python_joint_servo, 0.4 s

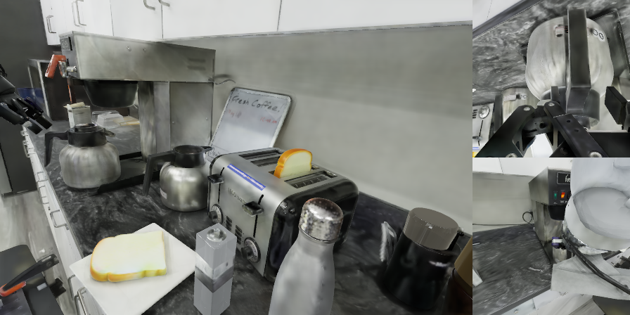R joints -27 -20 94 -128 -24 116 116, 291 398 179, 52 -40 -75, 61 79 0, 53. Camera 123 -470 387, 74 57 -35, 63 -77 9
arm.servo_j([-0.464, -0.344, 1.647, -2.231, -0.417, 2.027, 2.021])
arm.gripper.move(0.053)

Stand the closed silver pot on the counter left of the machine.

arm.servo_j([-0.548, -0.357, 1.678, -2.296, -0.450, 2.133, 2.027])
